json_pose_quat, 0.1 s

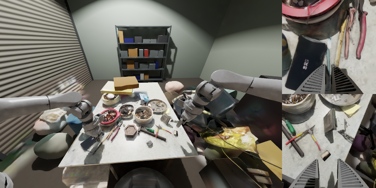R 441 -272 140, 17 6 -98, 50 -87 3, 52. L 382 352 23, 0 1 -100, -28 -96 -1, 15. Base. Camera 47 26 665, 84 0 -54, 0 -100 0
{"right": {"position": [0.441, -0.272, 0.140], "rotation": [0.006, -0.962, -0.257, -0.088], "gripper": 0.052}, "left": {"position": [0.382, 0.352, 0.023], "rotation": [0.003, -0.990, 0.141, -0.001], "gripper": 0.015}, "base": [0.000, 0.000, 0.000]}

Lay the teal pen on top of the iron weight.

{"right": {"rotation": [0.007, -0.962, -0.257, -0.088], "gripper": 0.051}, "left": {"position": [0.384, 0.352, 0.023], "rotation": [0.003, -0.990, 0.140, -0.002], "gripper": 0.014}}
